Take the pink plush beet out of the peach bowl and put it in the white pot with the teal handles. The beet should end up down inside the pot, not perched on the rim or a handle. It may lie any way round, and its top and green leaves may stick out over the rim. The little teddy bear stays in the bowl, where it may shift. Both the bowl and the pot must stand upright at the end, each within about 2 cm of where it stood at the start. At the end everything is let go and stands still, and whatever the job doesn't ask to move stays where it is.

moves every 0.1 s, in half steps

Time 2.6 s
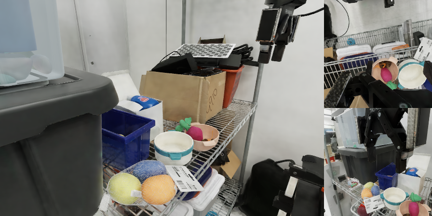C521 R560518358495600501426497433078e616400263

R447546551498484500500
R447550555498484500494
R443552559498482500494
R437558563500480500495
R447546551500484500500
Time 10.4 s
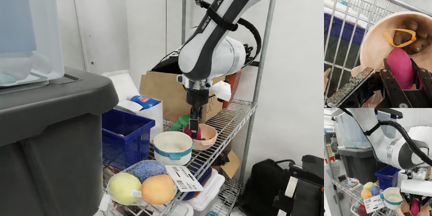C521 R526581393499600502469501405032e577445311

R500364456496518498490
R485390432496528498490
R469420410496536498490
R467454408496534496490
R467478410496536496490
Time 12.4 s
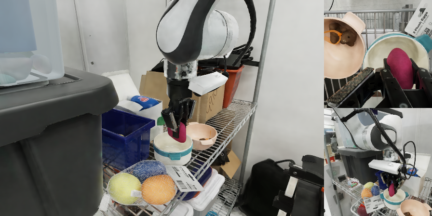C521 R510570370501600501437501423032e572433298

R504484490498506502490
R504484490498506502490
R504484490
R504486490
R504490492
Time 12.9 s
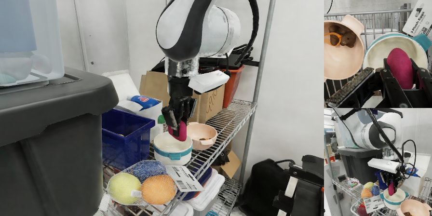C521 R510568369500600500434500425032e572432296

R504496496
hold
hold
hold
hold
hold
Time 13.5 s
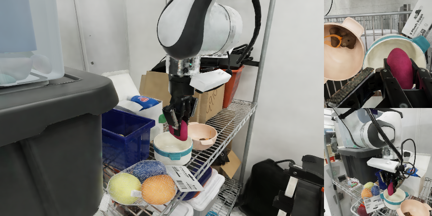C521 R511567369500600500434500425031e572431296

hold
hold
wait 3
R498530502
R496552500
R496562502
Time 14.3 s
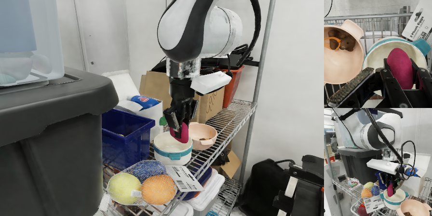C521 R512569368500600499434500424031e572432296

R492566506
R486562510
R482552512
R480544512
R480538514
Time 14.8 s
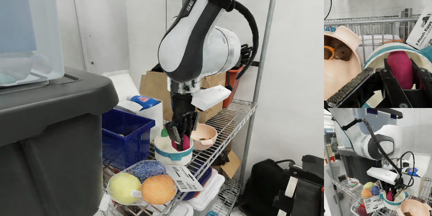C521 R513579367502600499434500424031e569437298

R480532514
R482530514
R482530514
R482530512
R482524512
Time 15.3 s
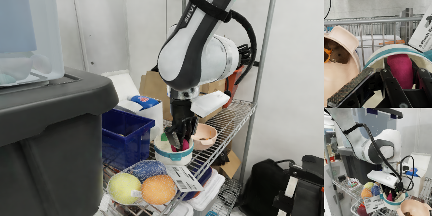C521 R513583367502600499435501424031e567440299

R482520512
R482514512
R482510512
R484510512
R484510512
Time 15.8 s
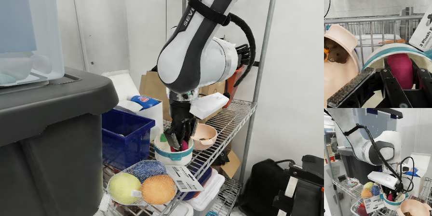C521 R512584368501600499434500424031e567441300

R488510510
R492508506
R494504504
hold
hold
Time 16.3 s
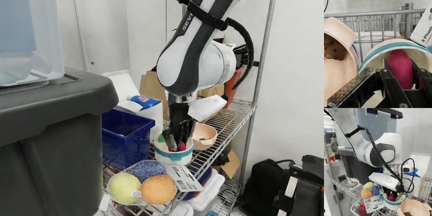C521 R510585369500600500434500425031e567442301

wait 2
R502498498
R502498498
R502498498
R502498498
R502498498
R502498498
R502498498500500498522
R502498498500500498522
R502498498500500498522
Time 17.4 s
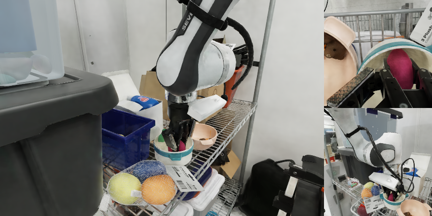C521 R510585369499600500434500425037e567442301

R502498498500500498521
R502498498500500498511
R502498498
R502498498
R504498498
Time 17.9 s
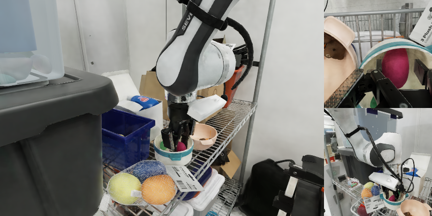C521 R510585369499600500435500424053e567442301

R504498498
R504498500
R504498500
R504498500
R504498502
R502468500
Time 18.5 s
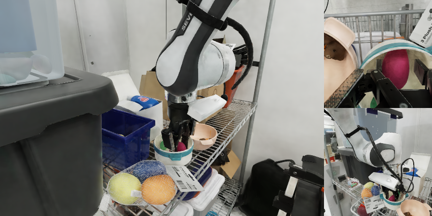C521 R510585369500600500435500424053e567441300

R502440500
R500394498
R502360496
R506338492500502500535
R512332486500502500535
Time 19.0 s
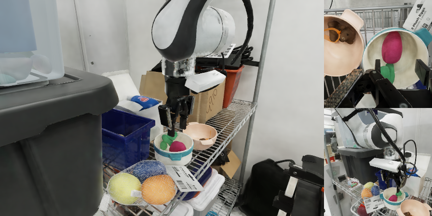C521 R509565371500600500435500424061e571433297

R514382482500500500532
R516436480500500500523
R516484482500500500513
R514510486
R510516490
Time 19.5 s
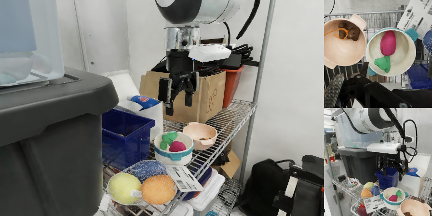C521 R510553369500600499435500424089e576425292

R504510496
R500506500
R496502502
R496500502
hold
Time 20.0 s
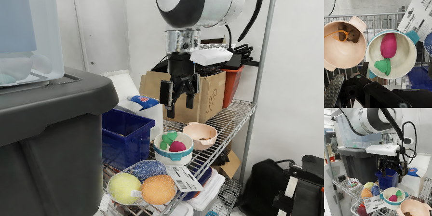C521 R511554368500600500435500424089e576425292

hold
hold
hold
hold
hold
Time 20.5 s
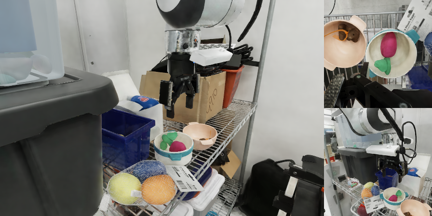C521 R510554369500600500435500424089e576425292

hold
hold
hold
hold
hold
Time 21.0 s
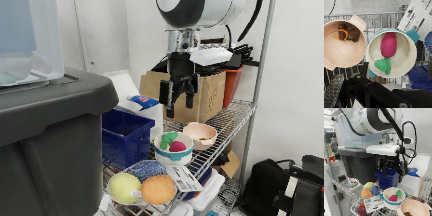C521 R510554369500600500435500424089e576425292

hold
hold
hold
hold
hold
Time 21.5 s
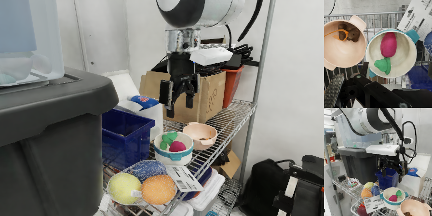C521 R510554369500600500435500424089e576425292

done
